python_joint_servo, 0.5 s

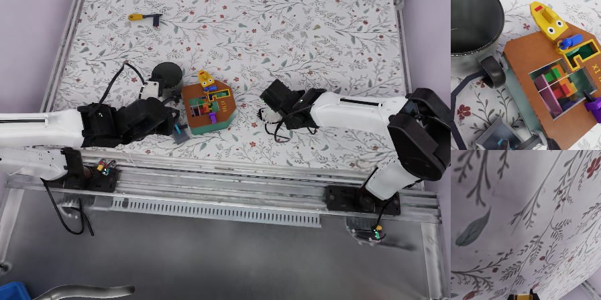R joints 53 97 50 -29 35 -54, 266 -204 42, 58 -19 -79, 80 28 52, 11. L joints -67 68 35 -19 -24 -55, 179 147 110, 60 -37 -71, -19 -93 32, 26. Camera -154 -21 854, 31 2 -95, 8 -100 1
right.servo_j([0.924, 1.699, 0.879, -0.511, 0.609, -0.947])
right.gripper.move(0.011)
left.servo_j([-1.163, 1.182, 0.616, -0.326, -0.412, -0.957])
left.gripper.move(0.026)

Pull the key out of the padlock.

right.servo_j([0.924, 1.700, 0.867, -0.489, 0.603, -0.951])
right.gripper.move(0.000)
left.gripper.move(0.027)
